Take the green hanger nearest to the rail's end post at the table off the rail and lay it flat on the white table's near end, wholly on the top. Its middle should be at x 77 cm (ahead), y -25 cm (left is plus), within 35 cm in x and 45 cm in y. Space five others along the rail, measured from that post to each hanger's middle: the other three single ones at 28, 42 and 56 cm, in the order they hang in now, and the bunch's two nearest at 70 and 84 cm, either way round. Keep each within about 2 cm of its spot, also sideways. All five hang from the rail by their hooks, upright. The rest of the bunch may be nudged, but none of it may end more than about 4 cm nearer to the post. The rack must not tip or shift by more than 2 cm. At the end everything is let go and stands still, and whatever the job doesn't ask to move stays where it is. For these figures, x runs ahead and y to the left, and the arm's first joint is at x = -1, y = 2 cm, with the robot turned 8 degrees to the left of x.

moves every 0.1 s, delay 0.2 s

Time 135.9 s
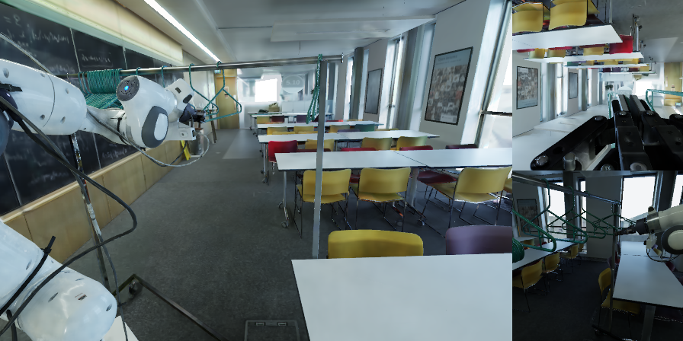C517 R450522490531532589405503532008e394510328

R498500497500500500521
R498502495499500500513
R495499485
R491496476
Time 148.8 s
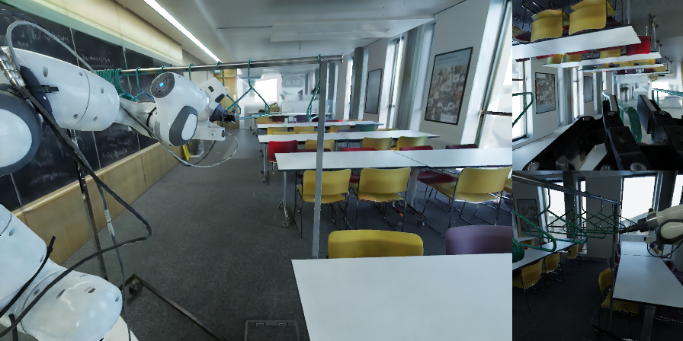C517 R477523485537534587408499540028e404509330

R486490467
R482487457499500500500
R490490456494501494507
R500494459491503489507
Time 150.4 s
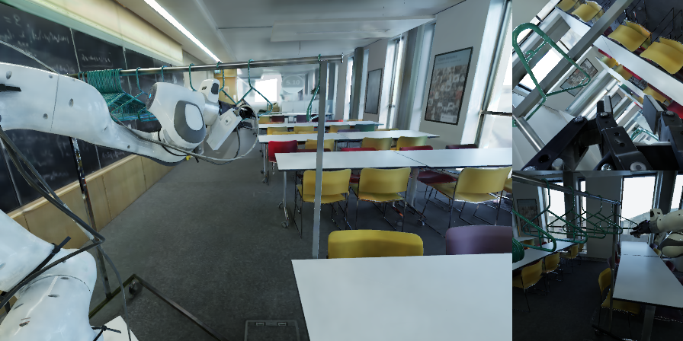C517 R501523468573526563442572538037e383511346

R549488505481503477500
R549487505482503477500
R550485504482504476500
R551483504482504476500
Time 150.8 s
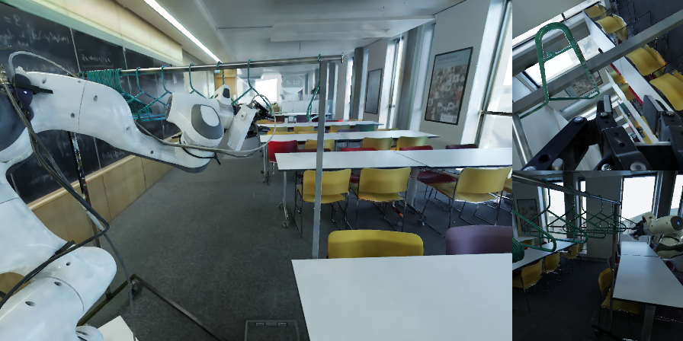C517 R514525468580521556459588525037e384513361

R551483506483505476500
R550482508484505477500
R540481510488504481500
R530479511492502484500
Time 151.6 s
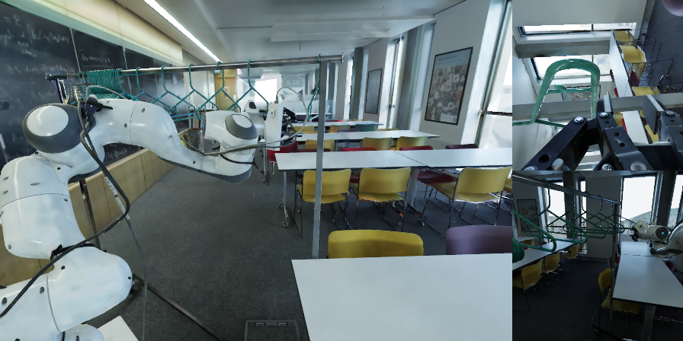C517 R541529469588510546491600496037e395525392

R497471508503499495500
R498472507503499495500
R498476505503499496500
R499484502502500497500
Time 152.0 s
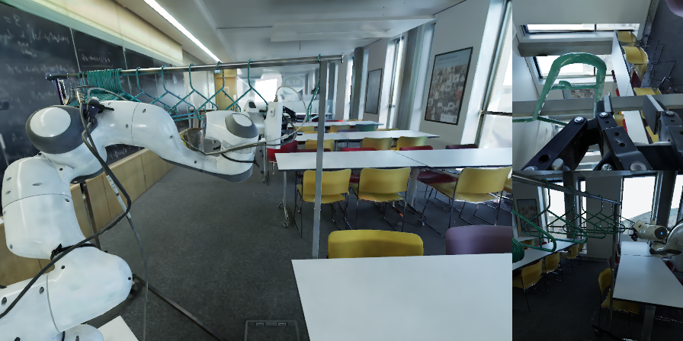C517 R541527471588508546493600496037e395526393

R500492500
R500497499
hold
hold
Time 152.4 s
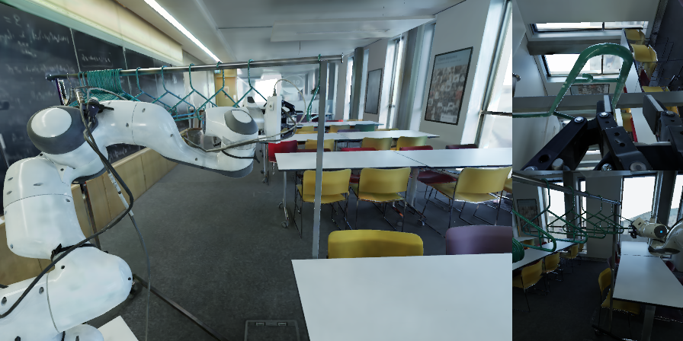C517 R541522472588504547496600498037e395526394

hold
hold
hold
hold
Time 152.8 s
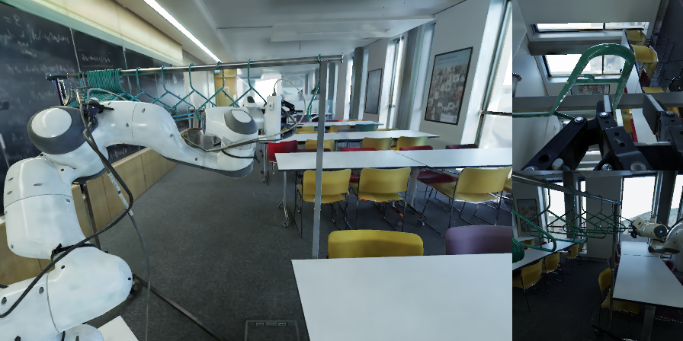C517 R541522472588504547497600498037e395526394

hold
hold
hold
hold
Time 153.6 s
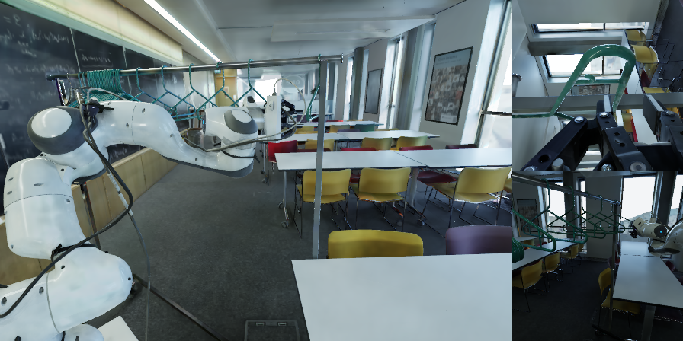C517 R541522472588504547497600498037e395526394

hold
hold
hold
hold
hold
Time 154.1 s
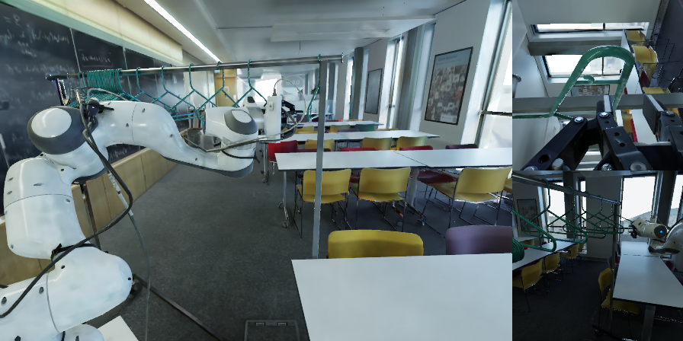C517 R541522472588504547497600498037e395526394

hold
hold
hold
hold
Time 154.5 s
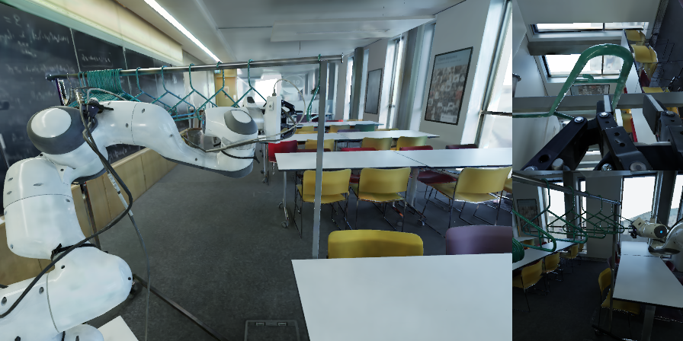C517 R541522472588504547496600498037e395526394

hold
R507500504500500499500
R513500508501501498500
R523499514501501497500
R532498520501501496500
R533497521501501496500
R530496520501500497500
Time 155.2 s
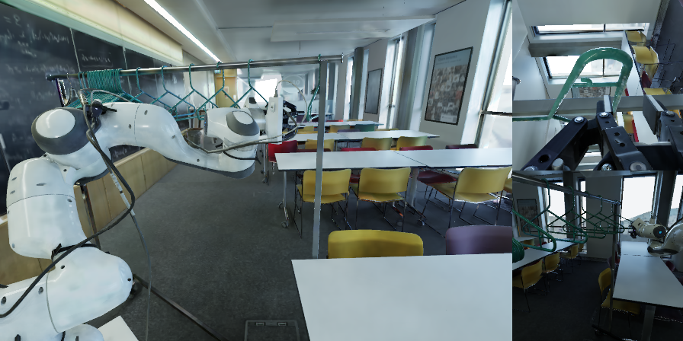C517 R544523473589503546497600499037e397528396

R523494516
R517493514
R511492511502500499463
R507492509502500499463
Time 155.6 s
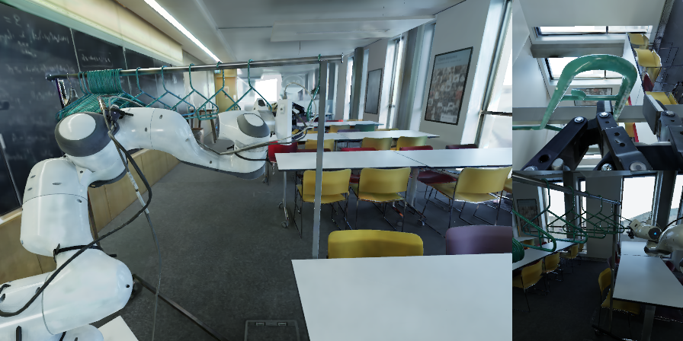C517 R551524476589502545499600498037e403531400

R505493508502500499466
R505494507502500500475
R506495506501500500484
R507497505501500500491
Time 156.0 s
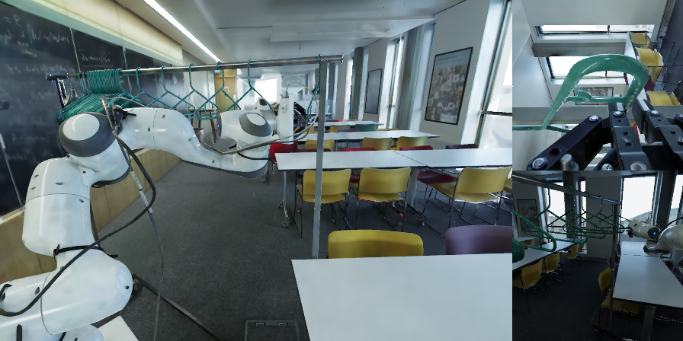C517 R551523477589501546500600499012e405531400

R506497504501500500491
R504496503501501500491
R502496502
R501497501
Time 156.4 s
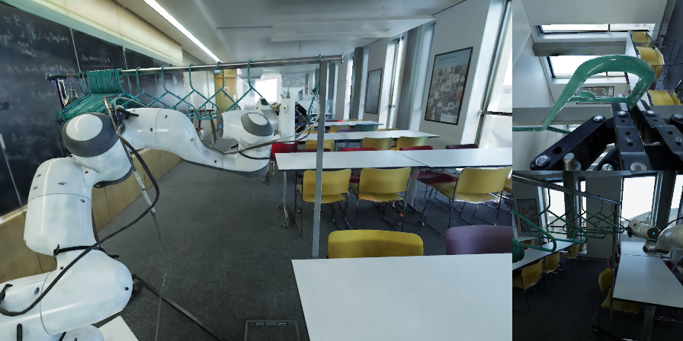C517 R553523478589501546499600499009e406531401

hold
hold
R497497500
R493494501
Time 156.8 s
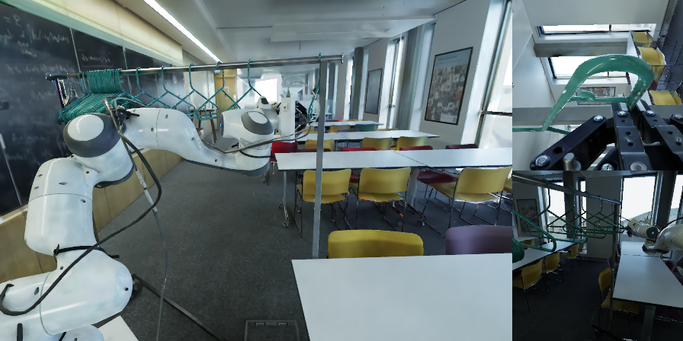C517 R553522479589500546500600500009e406531401

R493495501
R493496500
R494498498
R495498497
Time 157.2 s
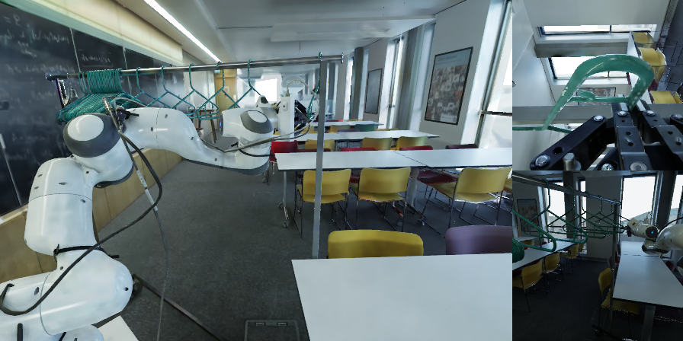C517 R553521480589500545500600500009e406531401

R495498497
R495498497
R495499497
R496501497
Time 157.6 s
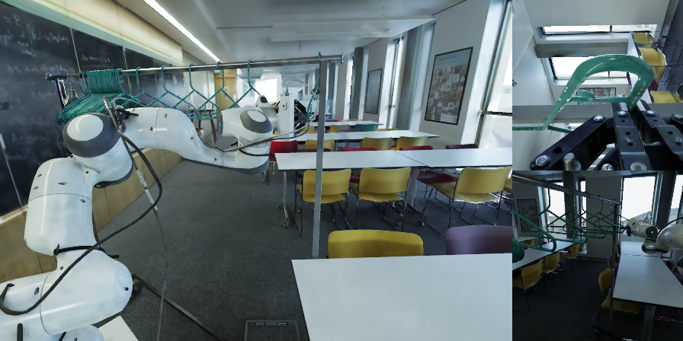C517 R552521480589500545500600500009e406531401

R498504497
R499504497
R500503498
hold
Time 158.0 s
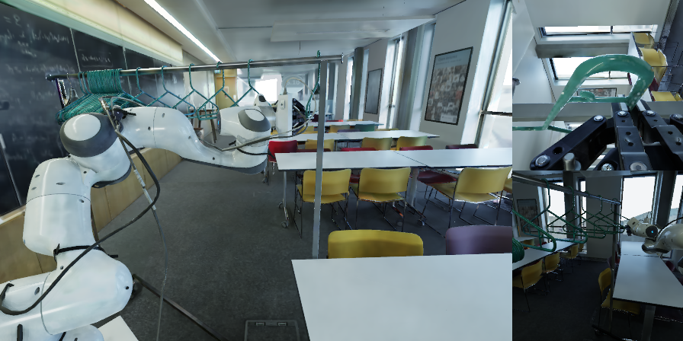C517 R551520480589500545500600500009e405531401

hold
hold
hold
hold
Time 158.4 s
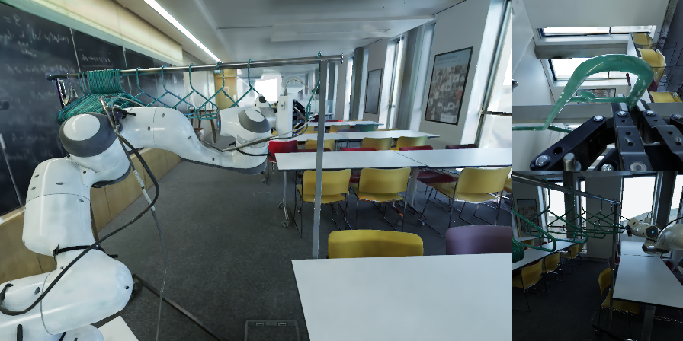C517 R551520479590500545500600500009e405531400

hold
hold
hold
R498494502500495500491
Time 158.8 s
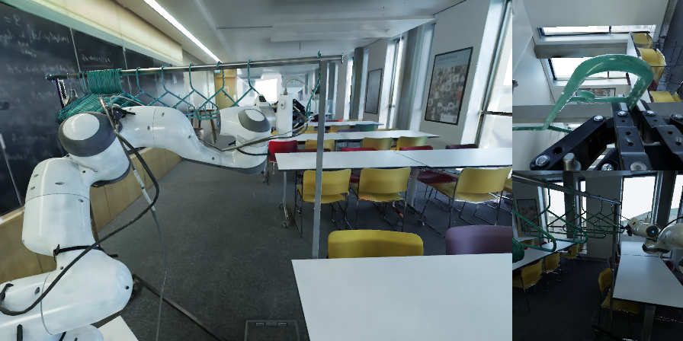C517 R551520479589501545499600500009e405530400

R496487503500491500491
R495478508499487500491
R495471512498485500491
R501470521496488501491
R505470527493491501491
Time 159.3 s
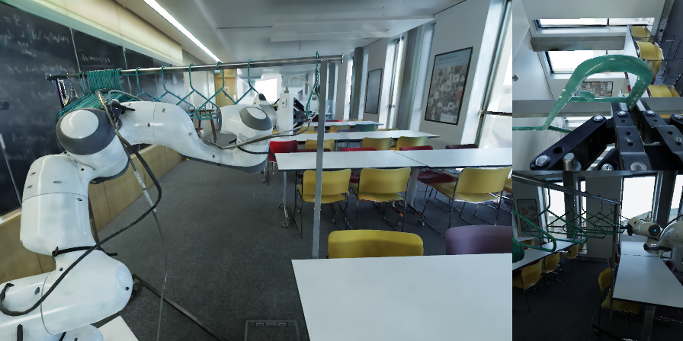C517 R550519480587502550498600498009e407527395

R505485522492495502491
R502497514492497501491
R499520501492499501491
R499543493490500502491
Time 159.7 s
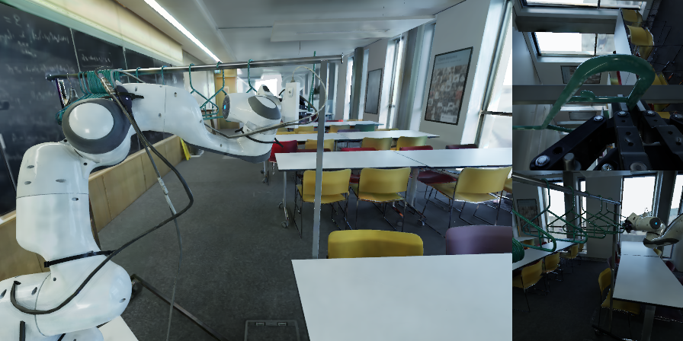C517 R551515486582509557496599491009e417520384

R493561480489498506491
R486569469489495510491
R479565458490492513491
R473559451492490516491
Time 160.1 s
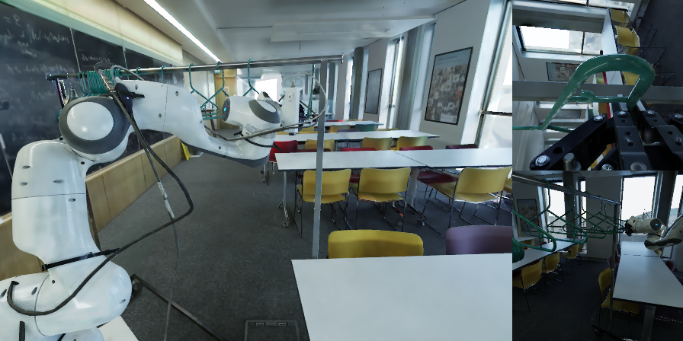C517 R550526484581517556493598481009e418517379

R470554448493489517491
R468553449493489518491
R467555451494489519491
R466557453496488520491
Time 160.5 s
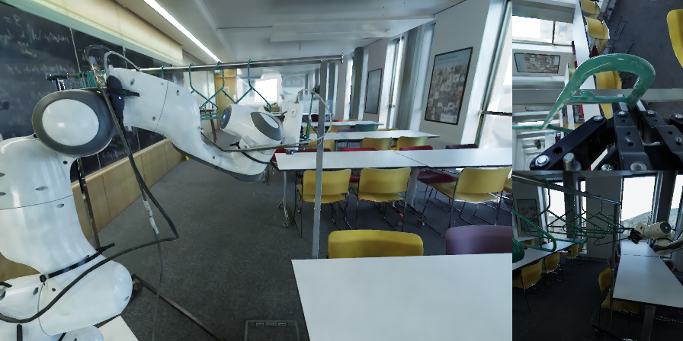C517 R546543470575532558483594470009e421512362

R468562452498490522491
R471565450500491524491
R479569450503495525491
R486570451506498527491
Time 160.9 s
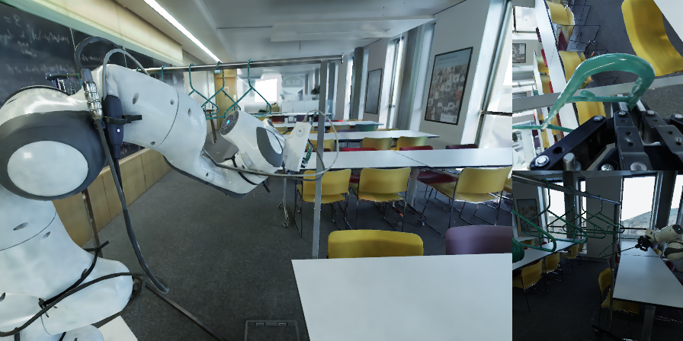C517 R540561454563550560468587462009e432513332

R496572452509502528491
R504573454511505528491
R512573458513509528491
R518572461514512529491
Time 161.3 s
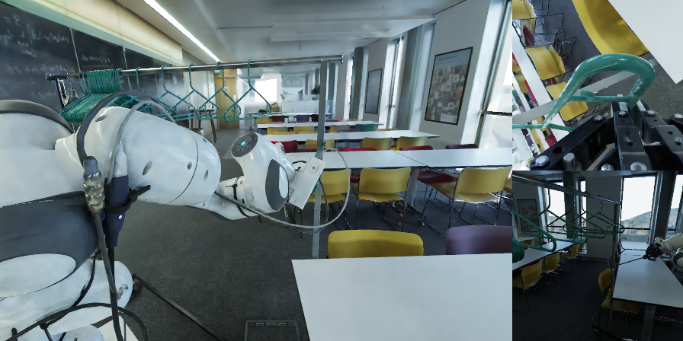C517 R538582437549562562446577466009e441524311

R524570463514514528491
R528568465514516527491
R530566466514517526491
R533563466514518525491
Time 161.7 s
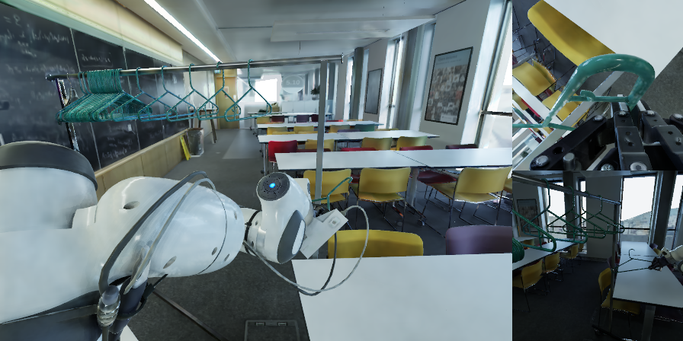C517 R543606424538567564423561482009e449536300

R535559468514518524491
R535558468514518523491
R534557470512518522491
R532558471511518522491
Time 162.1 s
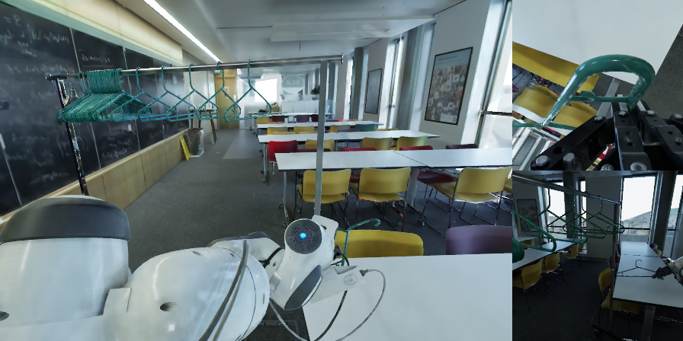C517 R550628413530568567408539502009e457549294

R529557474509518521491
R527556476508517520491
R525552479507516517491
R524549480505514514491
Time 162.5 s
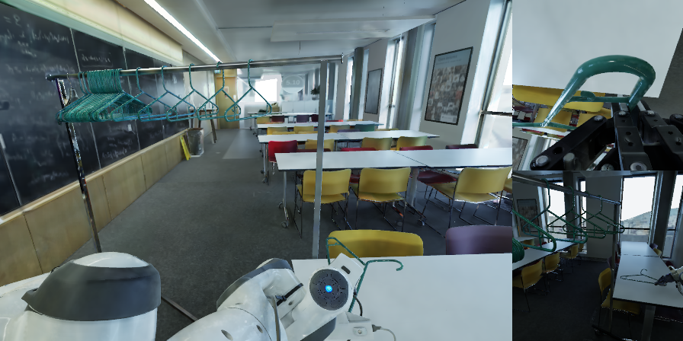C517 R555648406526567570403517520009e462563290

R521543484503511510491
R519538486502509506491
R517532489501507503491
R516527490500505501491
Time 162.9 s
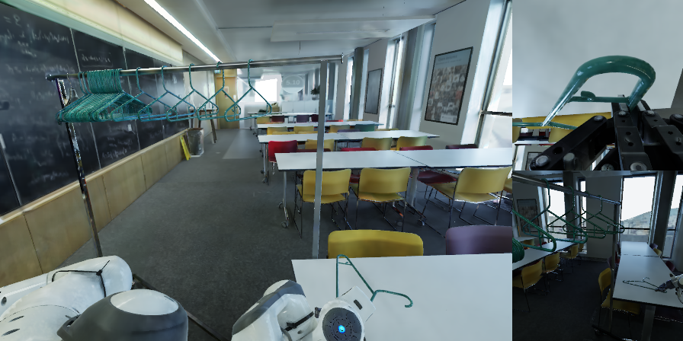C517 R558665402523567571404501530009e466574290

R516521490500505499491
R517517490499504498491
R517513489499504497491
R517510488499504497491
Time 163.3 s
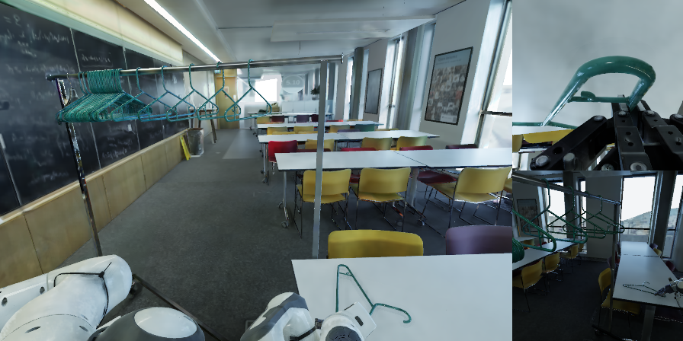C517 R558675403521567571405497531009e468581292

R516507488499504497491
R516506487499504497491
R516502487499503496491
R516499487499503496491
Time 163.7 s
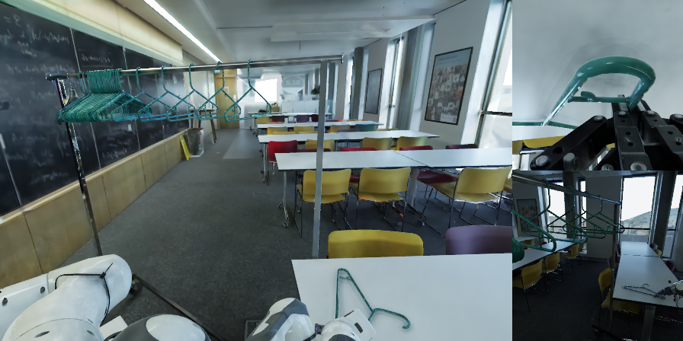C517 R558680403521567571405496532009e469584292

R515496487498503497491
R514495487498504497491
R514495487498504497491
R514495487498504497491
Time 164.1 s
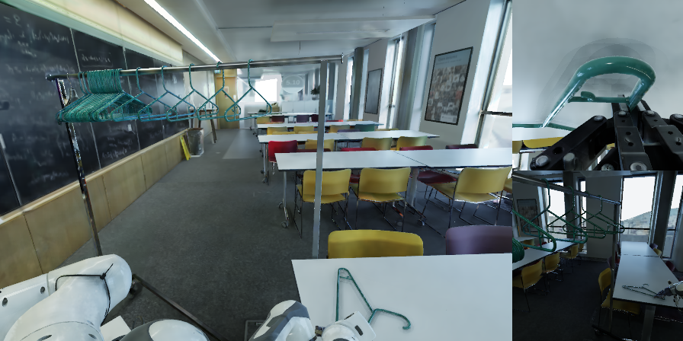C517 R558681403521566572405497531009e470586293

R511496488498503498491
R507497491
R503497494
R500498496
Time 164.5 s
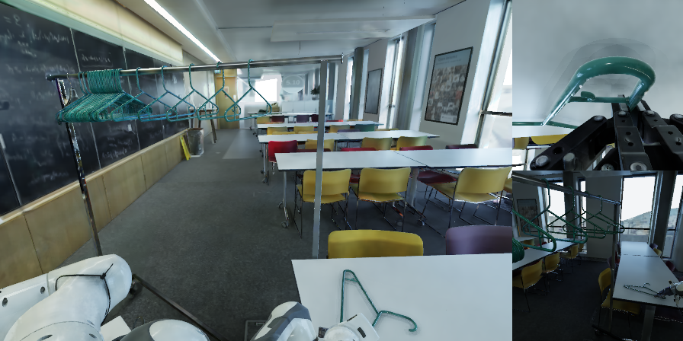C517 R562680401525566571406499534009e470586293

R499499499
R497500500
R497500501
R497500500
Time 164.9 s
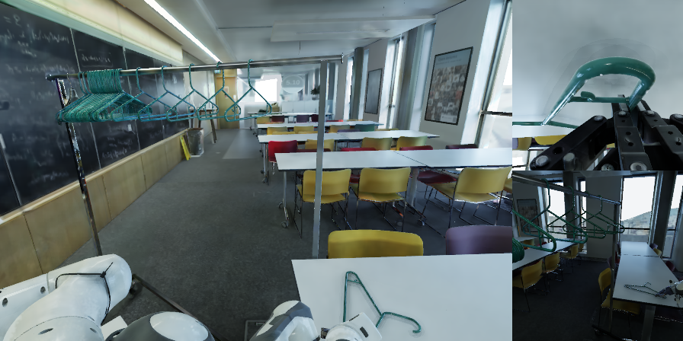C517 R563680400526567570406500535009e470584293

R497500500
R497500500
R498499500
hold
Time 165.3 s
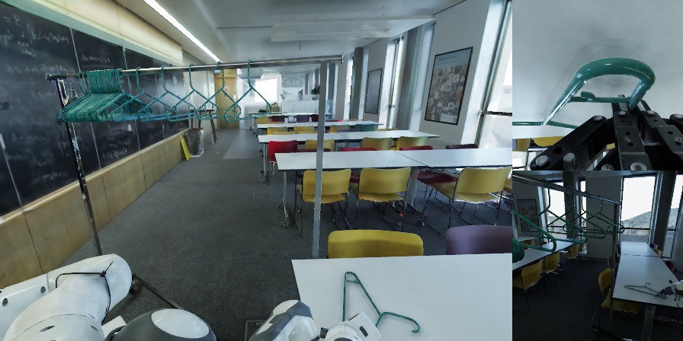C517 R562680400525567570406500534009e470583294

hold
hold
hold
hold
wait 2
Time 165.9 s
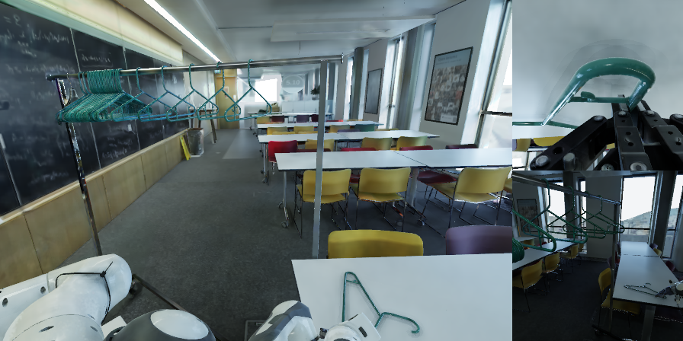C517 R562680400525567570406500535009e470583293

hold
hold
R500499500500500500523
R499499498500500500523
R499499496500500500522
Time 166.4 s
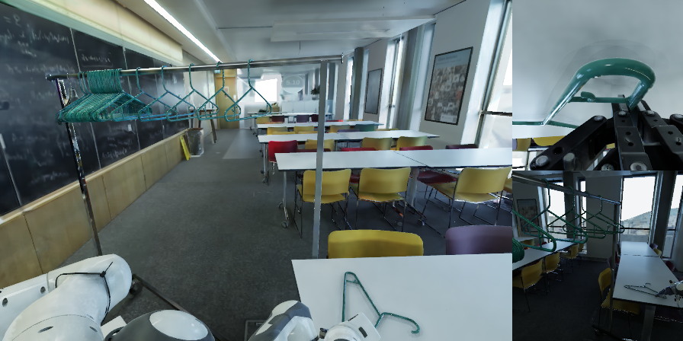C517 R562680400526567570406500535009e470583293

R498498495500500500514
R497490493500500500505
R496482492
R494465489
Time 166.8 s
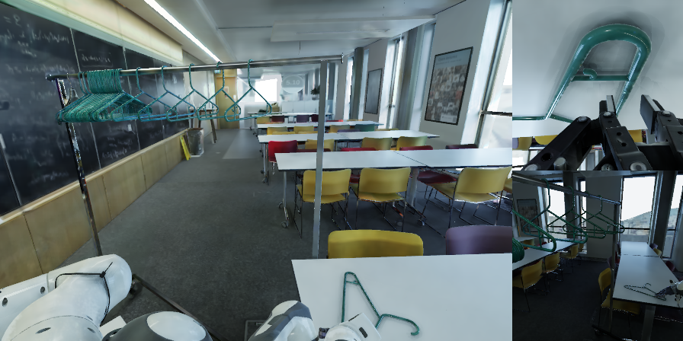C517 R562679399526566570406500535032e469583292

R492452485
R490446483498499502500
R488446481497498503500
R488458483496498504500
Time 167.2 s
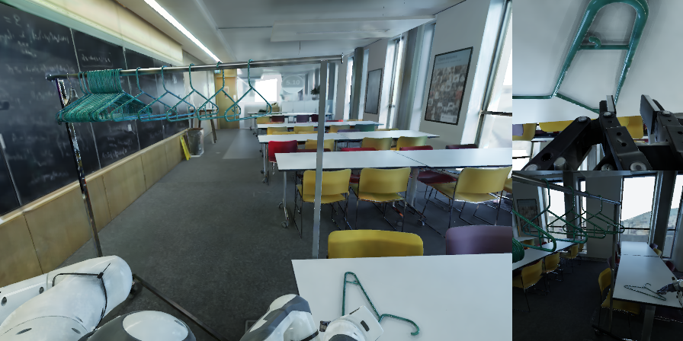C517 R562668397528564571407501536032e465578289

R489470486496499504500
R491486491497499503500
R494496495497499503500
R497501497498499503500
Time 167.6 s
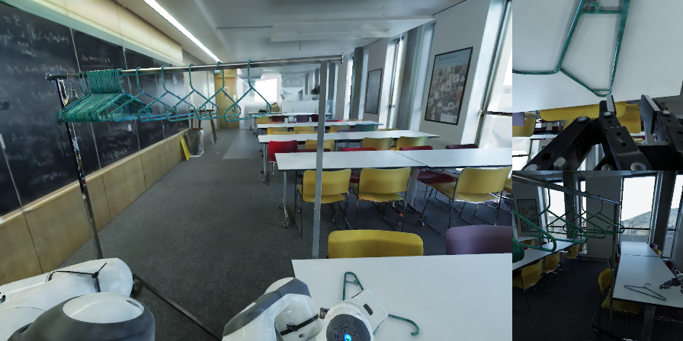C517 R560654393527565571406501535032e459569285

R499502497498500503500
R500501496
R501501496
R501501496
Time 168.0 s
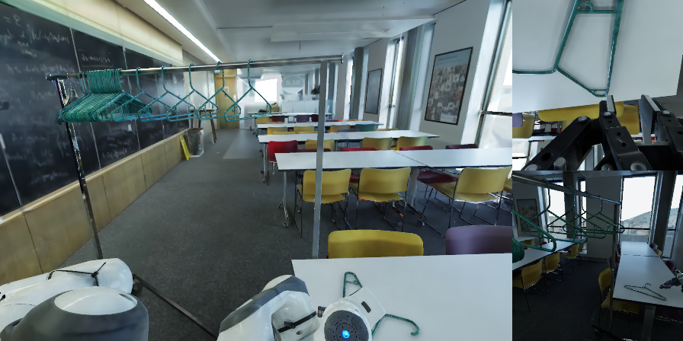C517 R559653393526565571406500535032e458567285

R502500496
R503500497
R503499498
R503499500
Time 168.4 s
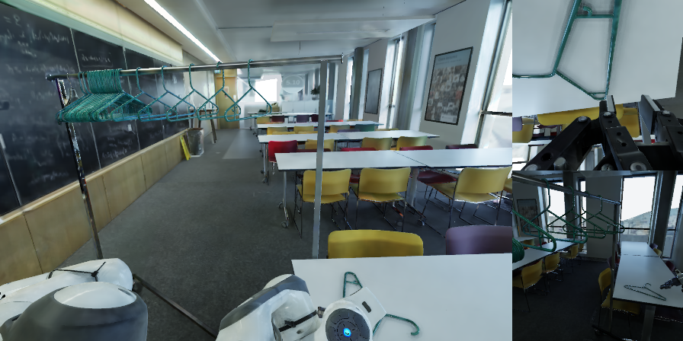C517 R558654392525567570406499535032e458566285

R502500501
hold
R501501502
R501501502
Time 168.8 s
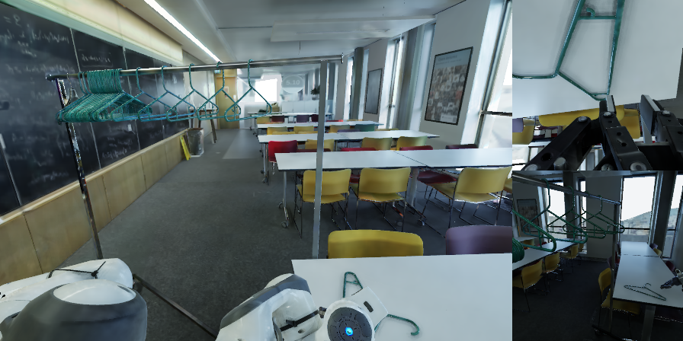C517 R559653392525567569406499535032e458566285

R501501502
R501501502
R501501502
hold
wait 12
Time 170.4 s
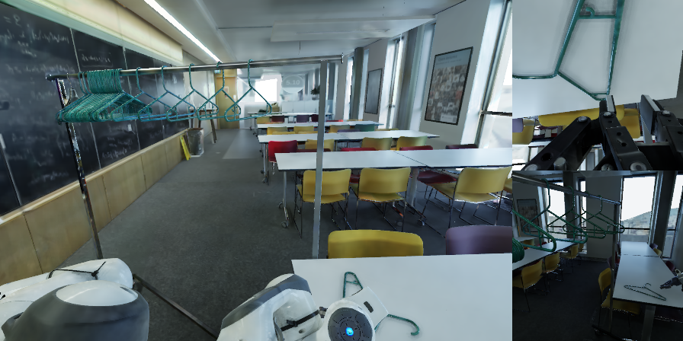C517 R559654392525567570406499535032e459566286

hold
hold
hold
hold
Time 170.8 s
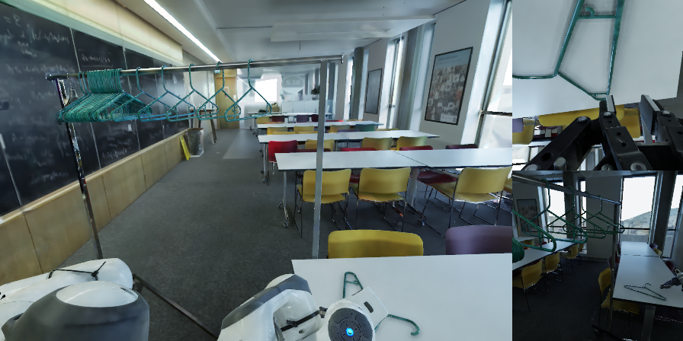C517 R559654392525567570406499535032e459566286

done
